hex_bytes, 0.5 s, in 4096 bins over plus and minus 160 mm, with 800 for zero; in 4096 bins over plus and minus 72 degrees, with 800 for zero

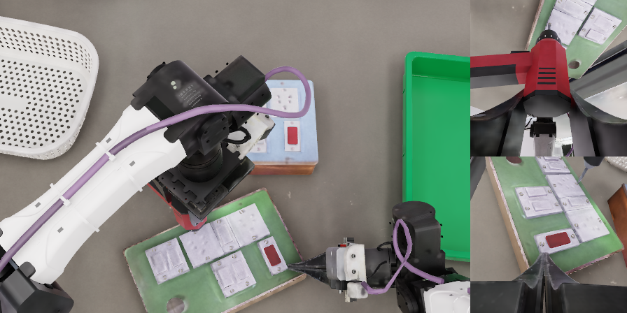R 110 899 200, -98 20 4, -2 -28 96, 0. L -52 764 256, 4 100 2, 74 -1 -67, 44. Camera 962, 2 92 39, 100 -2 0

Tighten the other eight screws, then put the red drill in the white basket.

800800800800800800FFF7BC80E6A8822847C93FFF
